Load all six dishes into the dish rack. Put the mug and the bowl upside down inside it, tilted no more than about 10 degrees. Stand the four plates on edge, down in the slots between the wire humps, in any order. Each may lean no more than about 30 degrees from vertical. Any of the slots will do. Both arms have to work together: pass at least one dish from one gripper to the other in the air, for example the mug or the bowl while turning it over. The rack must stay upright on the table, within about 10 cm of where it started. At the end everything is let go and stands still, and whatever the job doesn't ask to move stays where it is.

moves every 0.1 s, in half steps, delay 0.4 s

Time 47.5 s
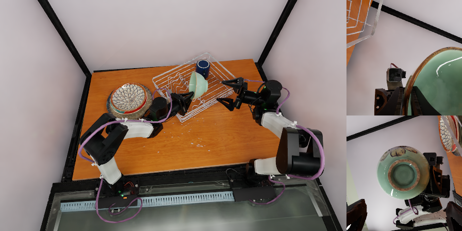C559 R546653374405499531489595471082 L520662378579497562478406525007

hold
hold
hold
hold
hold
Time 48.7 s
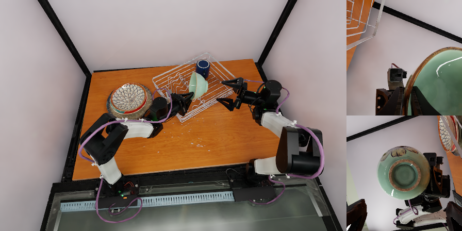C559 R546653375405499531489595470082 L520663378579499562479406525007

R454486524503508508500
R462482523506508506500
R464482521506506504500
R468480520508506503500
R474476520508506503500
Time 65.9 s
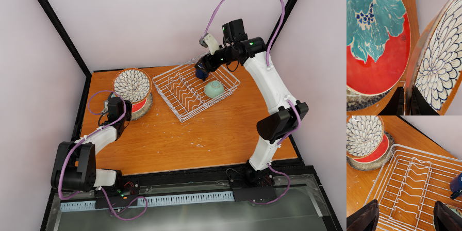C559 R525636399439566544563506578056 L439686386503546589519413545005

R471488488508480505500 L554356504575510514496
R477488488508484505500 L564360497579510514496
R479490484506488504500 L554378496567508511496
R481490484504490504500 L557386488563510511496
R483490487504490504500 L547388486563506511496
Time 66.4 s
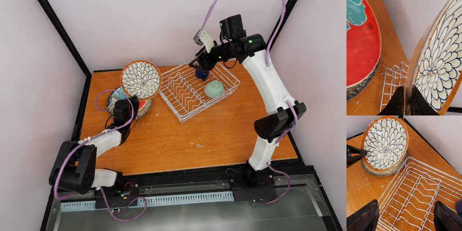C559 R517630396430560538549502587056 L450677387510527596534408522005

R483490487504490504500 L543390483561504509496
R487490489504492502500 L544398481558506509496
R491492493504494502500 L538402479552506506496
R496494498 L525406482548504502496
R500494500 L519410483544502499496
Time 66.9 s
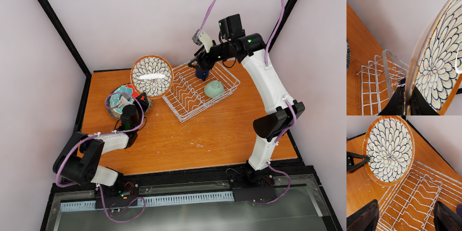C559 R516629396428560536546502589056 L463672387518508598545411499005

R500494502 L513416483540502497496
R502494502 L511420485536502497496
R502496502 L509422485536502497496
R502496500 L511426485535502495496
L511428485535502495496
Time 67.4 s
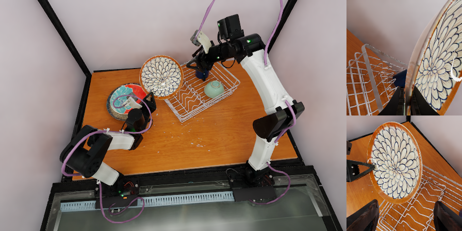C559 R514629394426559534543501590056 L471669385523498597553417485005

L509428485531502494496
L503426484531502492496
L497424488529500490496
L495424488529500488496
L495426488527500486496
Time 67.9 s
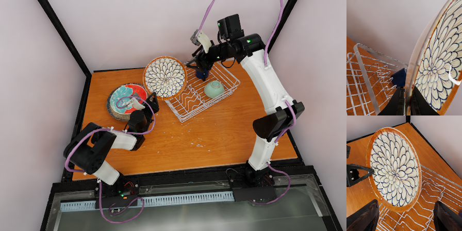C559 R514629395426558535543501590056 L475668384526494596557420480005

L495426488527500486496
L495430490525500486496
L495436490523500488496
L495446492519500489496
L497456492517500491496
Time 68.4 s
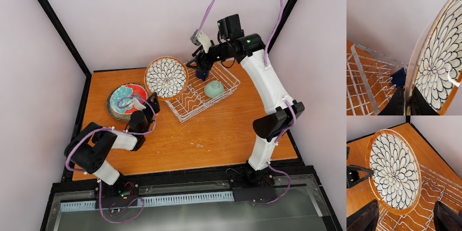C559 R514629395426558535543501590056 L475668384526493596558422478005

L498466494511500493496
L498480496506500496496
R500504502 L500496500
L502506502
L502512504
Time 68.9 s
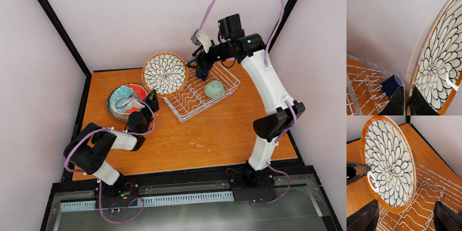C559 R514628394426558535543500590056 L475661383526483595554421471005

L502512504
L502512504
L502512504
L502512504
L502512504
L502512504
L502510504
R491506507 L502510504
R483512515498504500500 L502510504
R466522523 L502506502
R454532528 L502504502
R451538530494502500500
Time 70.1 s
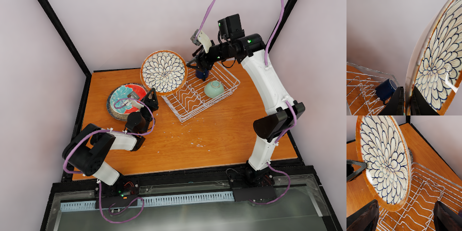C559 R514628394426558535543500590056 L474658382525479595553421469005

R457542533492502497500
R466536529494504500500
R470524524
R473516518 L500496500
R475518516 L500496500
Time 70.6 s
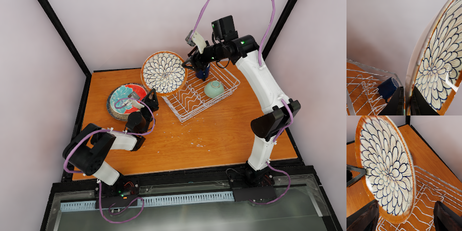C559 R509631396426558535543500590056 L475659383525481595554421470005

R479524514 L500496500
R481528515 L500496500
R479536514492500497500 L500496500
R477540512492500497500 L500496500
R479538512492500495500 L500496500
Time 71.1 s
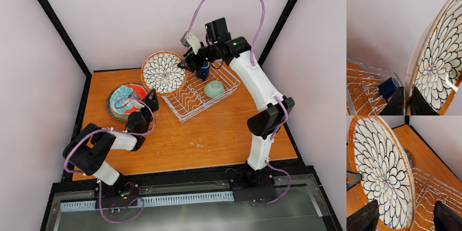C559 R505633399426557536544500590056 L475660383525481595554421470005

R483530511494500498500 L500496500
R487524509494500498500 L500496500
R491520509494500500460 L500496500
R491518509494500500460 L500496500
R491518509496500500460
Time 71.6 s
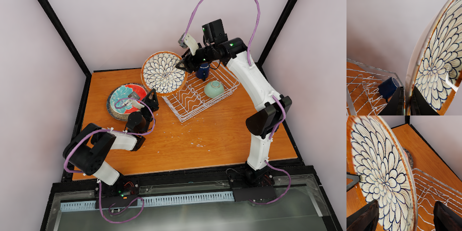C559 R503635399427558535543500590056 L475660383525481595554421470005

R490516503494500500483
R491512493494498500492 L502496500
R491510489492496499500 L502494498
R491510489492496499500 L504494498
R493510489492496499500 L504494498
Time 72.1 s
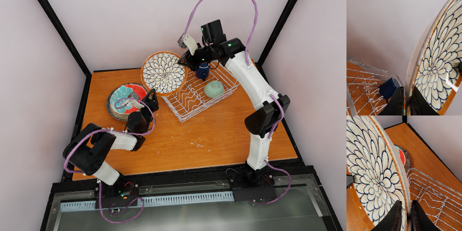C559 R503636402428558537545499589007 L474660383524482595554421471005

R495508488494498500496 L504494498
R495508486494498500496 L504494498
R495508488494498500496 L504494498
R495508488494498502496 L504494498
R495508488494498500496 L504494498
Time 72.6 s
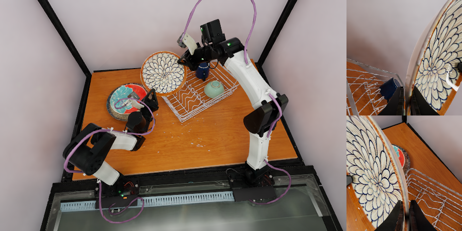C559 R503637403428558537545499589005 L474660383524482595554421472005

R495508488494498500496 L504494498
R497508488494498500496 L504494498
R497508488494498500496 L504494498
R497508488494498500496 L504494498
R497506488 L504494498
R497506488 L504494498
R497506488 L504494498
R497506488 L504494498
R493494487498496504496 L504512500496502504536
R491480487501496508496 L504528500491502507536
R489462489507494511496 L504550502483502511528
R491426507523494518496 L498590506468498520500
R497418518529496518496 L492592495469496518500
R498416524533496519496 L487596483469494518500
R500414528537496517496 L475600462465492515500
R503414532543494515496 L463608441463490513500
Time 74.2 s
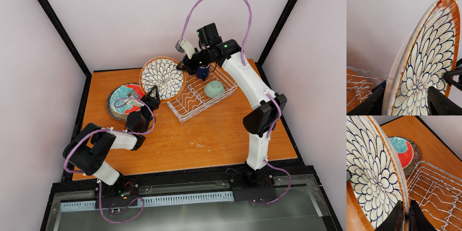C559 R501641398429563530544508589005 L475656382526476594552422466040

R512410547557490511496 L446618446454482504500
R527408568574490506496 L437632465446476498500
R536408581574498506496 L447636488446476500493
R549410596584498501496 L436652503438470497493
R551406592578504502496 L446646504444474504495
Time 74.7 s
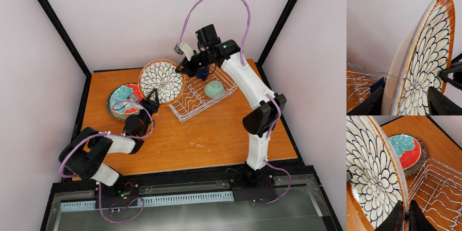C559 R499642394427564524540512591005 L475655377528476593551422464040

R551404590572508504496 L450638502447476508500
R553402592578504502496 L440648503442472503500
R548400584574504504496 L444644502443474508500
R542400578568506505496 L448644500445476512500
R539398569560508509496 L452642500448478518500
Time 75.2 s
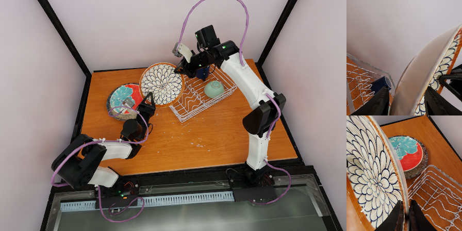C559 R499643395425562523530500595005 L471658374522480595542414472034

R533396563555508512496 L454642500448478520500
R529394560553508512496 L456642499450478522500
R529394560553508514496 L456642499450480522500
R537394565563504509496 L444650502443474514500
R537396565574496504496 L435650507438470503500
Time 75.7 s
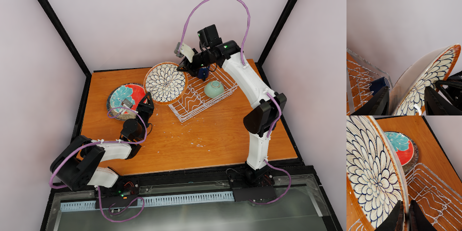C559 R502643399427563528527489596005 L469658375519482596536410476034

R532402559579488496496 L435638511439468491493
R524416550579482492496 L435630509439468485493
R520430550577480488496 L435624507441468481493
R522438550575480486496 L437618505444468478500
R524436552577480486496 L439610505446466476500
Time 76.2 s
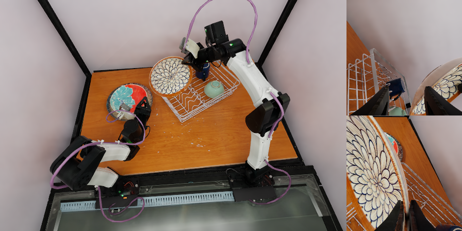C559 R508639406429559539528472592005 L463669375510496599535407493033

R526434552579480486496 L442606503446466476500
R522432548575482488496 L442604499446468478500
R515430539569482491496 L446604494447470482500
R508422531563484495496 L455600488451474486500
R500422524554486500496 L465594485453480490500
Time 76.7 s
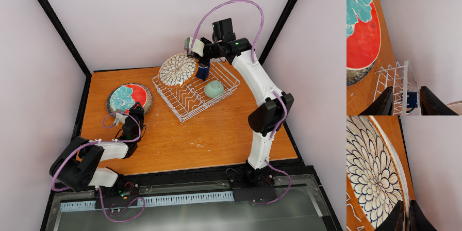C559 R514637413430553547512443582005 L452682378495517598516403518025

R497426516546488504496 L469588484456484493500
R495430514540490505496 L471580484458486497500
R495434510536492507496 L475576482460488499500
R495432510534492507496 L479572482462490499500
R495432508531494508496 L479570482462490499500
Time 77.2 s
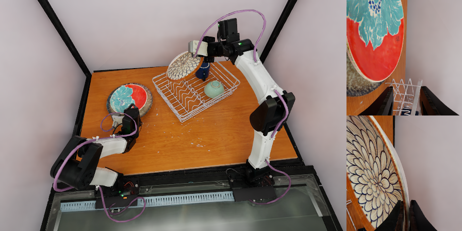C559 R518636419431549553499426567005 L445689380485533593495405532025

R493430508529494510496 L477570480462490501500
R493432508529494510496 L481566480466492503500
R494432506529494512496 L486560479467494505500
R493430508527496512496 L488556477469496508500
R494434506525496512496 L490552477471498510500
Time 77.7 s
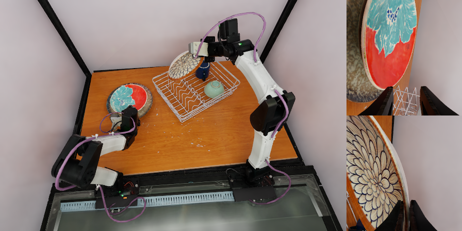C559 R518636420431548554496423564005 L441693380482540590486409538025

R494440506523498510496 L490548479473498510500
R493454508519498508496 L490548479473498510500
R495470508514500505496 L490546479473498510500
R497488510508500503496 L490542479477498508500
R499502508 L489536481481498509500
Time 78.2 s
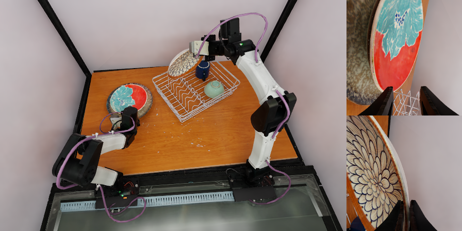C559 R518633420429544555496420559005 L441695380482544588483410541025

R500508506 L491530483483498507500
R502510504 L493522485488498505500
R500512504 L493512489492498503500
R500512504 L496504496
R502512504 L498498500
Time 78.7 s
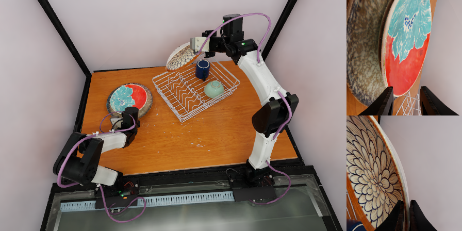C559 R517626420427536558499415552005 L440699379480550585485413547025

R500510504 L498494502
R502510504 L500492504
R500510504 L500492504
R500510504 L500494504
R502510504 L500494502
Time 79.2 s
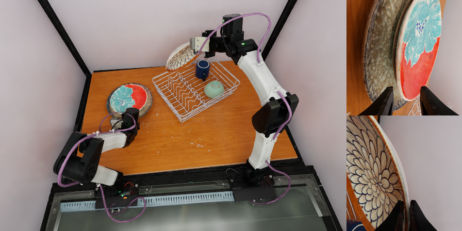C559 R517626420427536558499415552005 L439702377479554581487416552025

R500510504
R500510504 L502496500
R500510504
R502510504
R500510504
R500508502
R502508502
R502506502
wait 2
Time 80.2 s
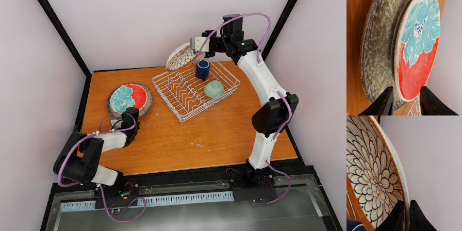C559 R517627420427537558499415552005 L439702377478554582486416552025

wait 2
R500508502 L502504504
R498512504504500500496 L499508508500502498500
R498536506 L497520516
R495552508506498500496 L494532520496502496500
R498552506510498503496 L494544522494502498500
R498536502516498505496 L496542524494504498500
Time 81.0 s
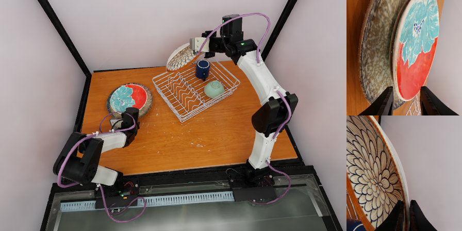C559 R517628421427537557498415553005 L439701378479553582486415551025

R498516500519498508496 L502530524498506498500
R498500498521498508496 L502522522498506498500
R498482496523498508496 L505512516500506498500
R500490494521498508496 L505508512498506500500
R503494488518498505496 L505508508498506500500
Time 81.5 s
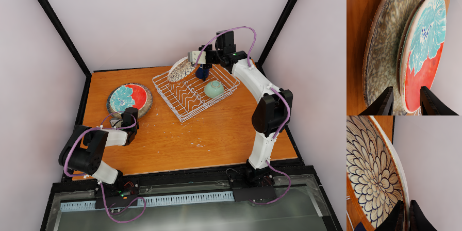C559 R517649422429545554496420560005 L437706380477555581484416552025

R505488482519498508496 L506510506496506500500
R506486480518498505496 L506512506496506502500
R506484478518498505496 L504512504496506502500
R501482486512498503496 L504510504496506502500
R499484490506500500496 L502506502
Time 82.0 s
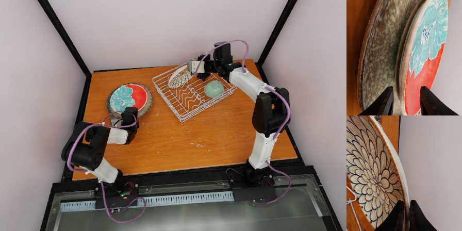C559 R517661422428544554495420559005 L437707382478554581483416551025

R496484494502500500496
R494492496500500498496
R492500497496498498496
R492504499496498496496
R492508501494498496496
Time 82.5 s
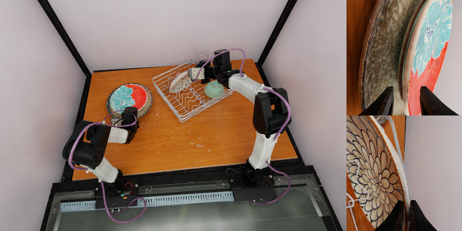C559 R518668420429544554495419559005 L437708382480555581484417553025

R490512501492498495496
R490508501492498497496
R488506499494498498496
R488512499494498498496
R488512499494498498496
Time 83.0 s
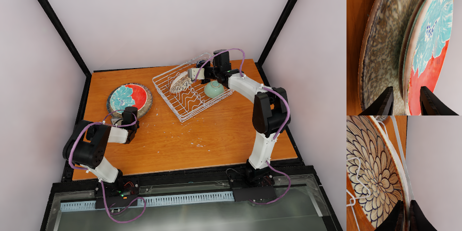C559 R519670421430546554494420560005 L438708382480555581485417553025

R488512499494498498496
R488512497494498498496
R490512497494498498496
R490512495494498498496
R490512495494498498496
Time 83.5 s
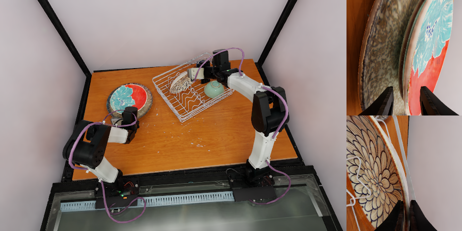C559 R518670421430547554493421561005 L438708382480555581485417553025

R490512495
R492510495
R494508496
R498506498
R500504498
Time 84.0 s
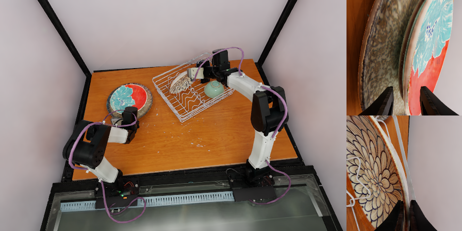C559 R518671422430548553493421561005 L438708382480555581485417553025

R502504498
R502504498
R502504498
R502504498
R502504498
R502504498
R502504498
R502504498
R502504498
R502504498498500500530 L500500500500498500483
R500504498498500500530 L500500500500498500483
R500504498498500500525 L500500500500498500490
R502504498
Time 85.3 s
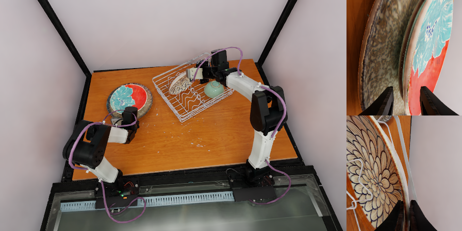C559 R517671421430549552492422562005 L438708382480555581485417553025

R502504498
R500504498
R500500500 L499506512
R500498502 L494510524
R506492498 L496508522
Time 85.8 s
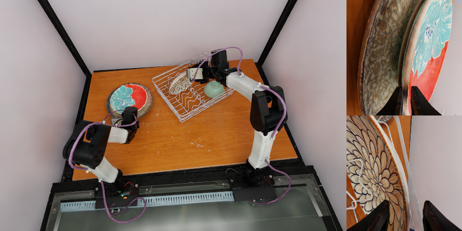C559 R517671421430549552492422562034 L437708382480555581485417553007

R510488495 L495504514
R525480484 L500496506504504498493
R538466475 L500496504502504500493
R543452465492504503500 L500496504
R545442459485506509500 L500496504
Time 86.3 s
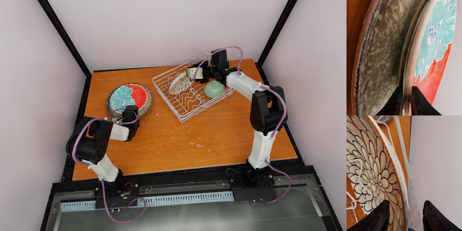C559 R517671421430549552492422562034 L437710385478556580484417554007

R534446456473510514500 L499484508506504498500
R521456458460512519500 L501472510508502499496
R511464461452516520506 L501442516514500499496
R509460465450518522506 L502412522522498498496
R508466469460514519500 L502408522522498498496
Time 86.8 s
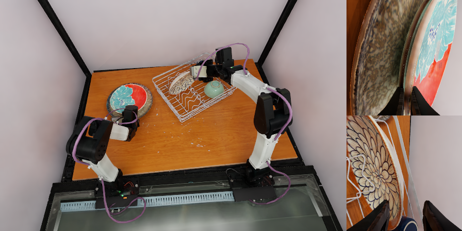C559 R522666419431551552494424565034 L437710385479556580484417554005

R507468466458516519500 L503380532536498499496
R505470464454518520500 L507354545550496498496
R504470470463514517506 L506358549552496498496
R502466470460514519505 L513344541564496501496
R502480472471508514500 L511356539560494501496
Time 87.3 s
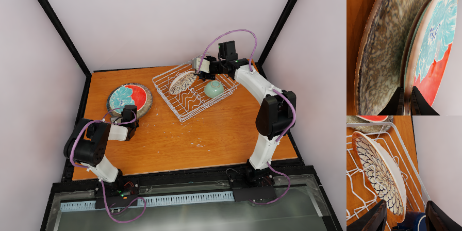C559 R523661415432556547506441580039 L436709383479558578485419556005

R502480470463512517500 L516342531572494504496
R502490476471508514500 L512356525564494501496
R502482476467510515500 L520350506570496500496
R502480476463512517500 L529342488574500500496
R502486478467510513500 L525352490568498497496
